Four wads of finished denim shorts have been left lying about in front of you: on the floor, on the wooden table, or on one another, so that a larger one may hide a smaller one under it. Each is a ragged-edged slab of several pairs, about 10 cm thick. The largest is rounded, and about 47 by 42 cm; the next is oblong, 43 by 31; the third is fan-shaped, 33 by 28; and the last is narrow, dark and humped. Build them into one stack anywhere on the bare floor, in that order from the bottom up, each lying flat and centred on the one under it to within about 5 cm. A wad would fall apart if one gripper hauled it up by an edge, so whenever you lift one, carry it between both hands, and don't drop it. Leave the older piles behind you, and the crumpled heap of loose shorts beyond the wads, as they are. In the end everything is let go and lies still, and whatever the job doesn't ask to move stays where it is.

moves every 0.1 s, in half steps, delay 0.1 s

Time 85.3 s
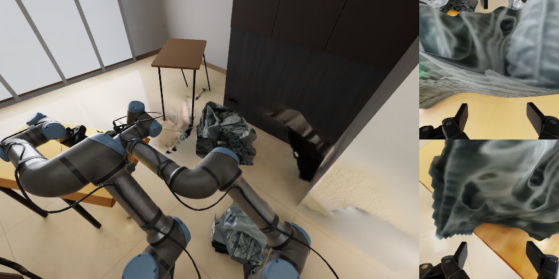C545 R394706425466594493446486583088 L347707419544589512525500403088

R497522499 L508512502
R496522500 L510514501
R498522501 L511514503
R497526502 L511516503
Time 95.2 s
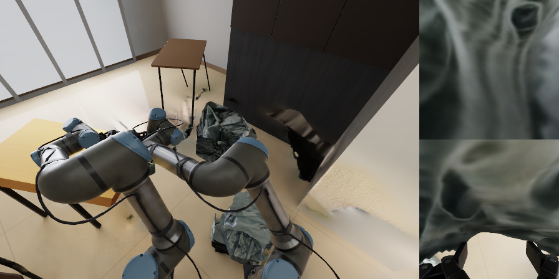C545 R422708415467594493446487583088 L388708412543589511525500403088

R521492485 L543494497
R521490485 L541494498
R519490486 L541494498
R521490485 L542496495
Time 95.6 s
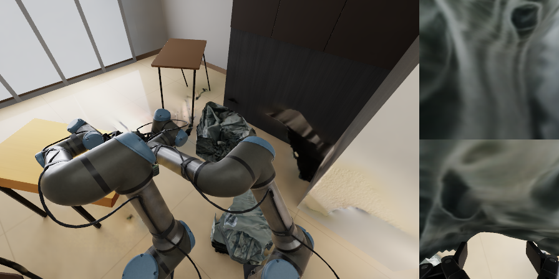C545 R428708413467594493446487583088 L394708411543589511525500403088

R521492485500500504500 L542496495501502497500
R521492485 L540494496
R520490487 L541494498
R522490486 L542494495
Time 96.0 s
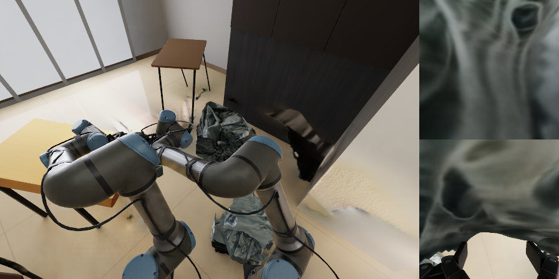C545 R434708411466594494447487584088 L399709409544589510525499403088

R522492486 L542496495
R521492485 L540494496
R520492487 L540494496
R522492486 L542494495
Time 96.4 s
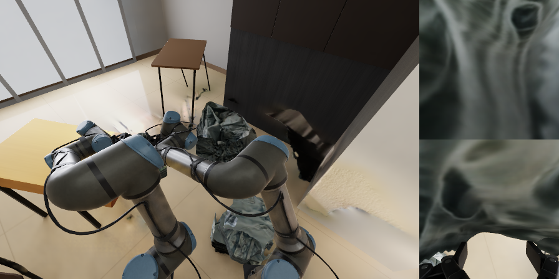C545 R439708410466594494447487584088 L405709408544589510525499403088

R522492486 L542496495
R522492486 L540496496
R520494487 L540498496
R521496485 L540498496
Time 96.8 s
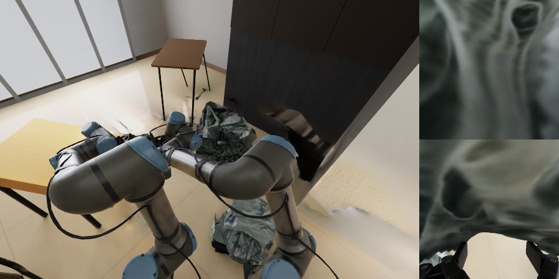C545 R445708409467594494447487584088 L411709406544589510525499403088

R522498486 L542500495
R519496486 L539498495
R520500487 L539502495502502499500
R519504486 L537506496
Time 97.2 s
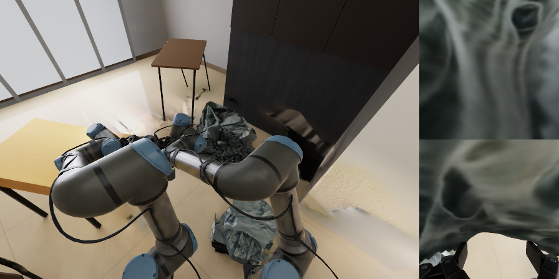C545 R450709407466594494447487584088 L416709405544589510524499403088

R520506487 L540510496
R518504487 L536508497
R517506489 L536508497
R516508488499500503500 L536510497
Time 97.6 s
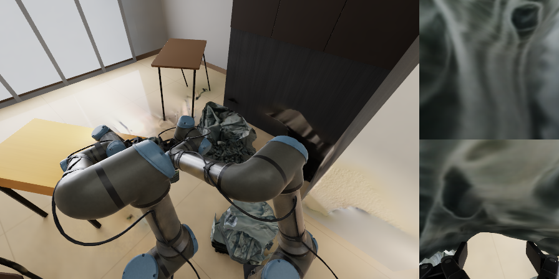C545 R456711406467594494447487584088 L421712404544589510524499403088

R519510488 L537510496
R519508488 L537510496
R519508488 L536510497
R519508488 L536512497
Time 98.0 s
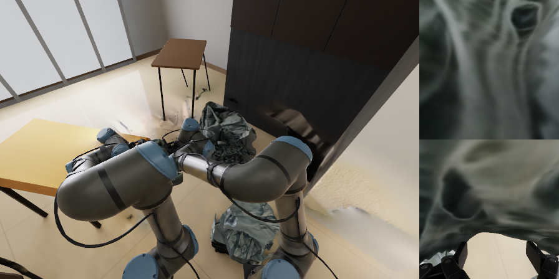C545 R461714404467594494448487584088 L426715402544589510524499403088

R519508488 L537510496
R517508489 L535510495
R516508488 L535510495
R518508487 L536512497
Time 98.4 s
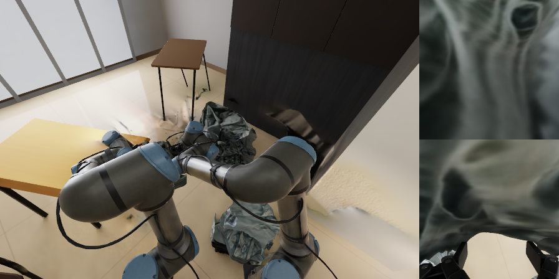C545 R465717403467594494448487584088 L431717401544589510524499403088

R519508488 L537512496
R519508488 L536510497
R517508489 L535510495
R519508488 L536510497502502499500
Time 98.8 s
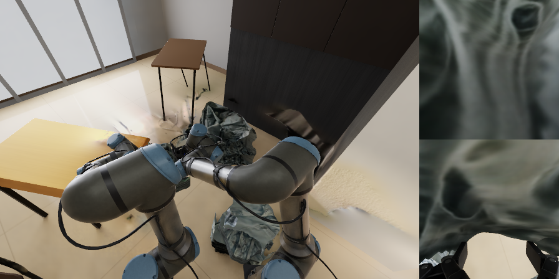C545 R470720402467594494448487584088 L436720400544589510524499403088

R519510488 L537510496
R519510488 L536510497
R516510488 L535512495
R517508489 L535510495
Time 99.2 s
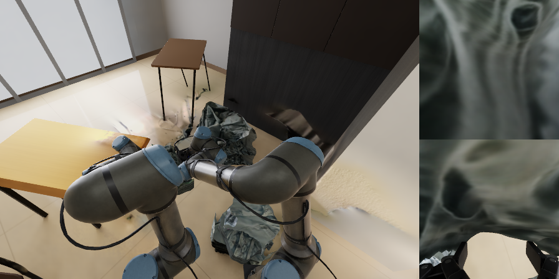C545 R475723400467594494448487584088 L441723399543590509523499403088

R514506489 L533510496
R513506490 L531508497
R509504492 L527506498
R509504492 L527506498
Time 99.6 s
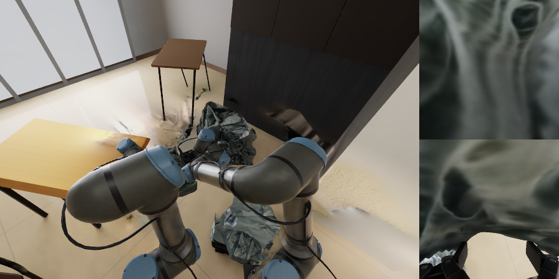C545 R479725399467594494448487584088 L445725398543590509523499403088

R506502491 L525506499
R506502491 L523506500
R505500492499500503500 L522504498
R503500493 L521504499
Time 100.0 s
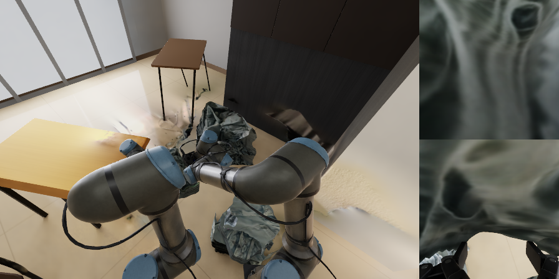C545 R482727398467594494448487584088 L448727397543590510523499403088

R501500494 L521504499
R501500494 L519502500
R500500493 L518502498
R500498493 L516502499
